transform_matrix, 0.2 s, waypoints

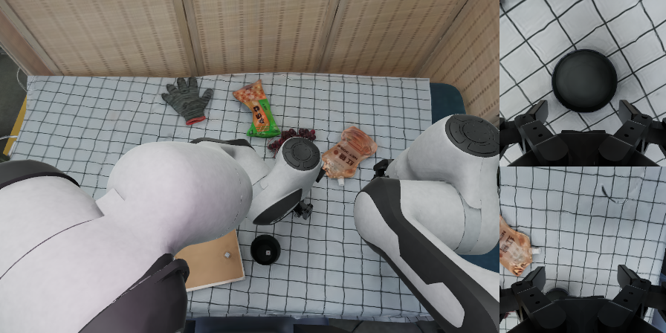R 353 -290 193, 0 0 -100, -100 -5 0, 85. L 395 -101 34, 1 0 -100, -60 -80 0, 85. Camera 154 -18 874, 38 1 -93, 4 -100 0
right matrix: 0.054 -0.999 0.001 0.353 -0.999 -0.054 -0.001 -0.290 0.001 -0.001 -1.000 0.193; gripper: 0.085
left matrix: 0.797 -0.604 0.006 0.395 -0.604 -0.797 -0.003 -0.101 0.006 -0.001 -1.000 0.034; gripper: 0.085

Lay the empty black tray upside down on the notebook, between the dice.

right matrix: 0.052 -0.999 0.004 0.353 -0.999 -0.052 -0.003 -0.291 0.003 -0.004 -1.000 0.194
left matrix: 0.797 -0.604 0.001 0.400 -0.604 -0.797 -0.002 -0.106 0.002 0.001 -1.000 0.019
